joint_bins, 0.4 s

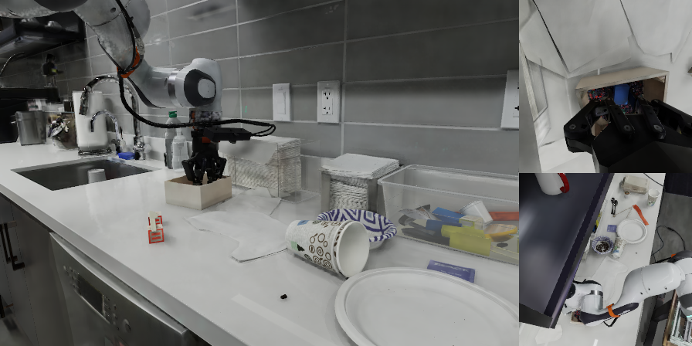R joints 21 36 4 -89 -1 120 -73, 617 280 31, -9 -2 -100, -99 -13 10, 37. Camera 140 -523 288, 63 75 -22, 76 -65 -3

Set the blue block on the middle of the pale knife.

127 128 129 127 128 130 129 107
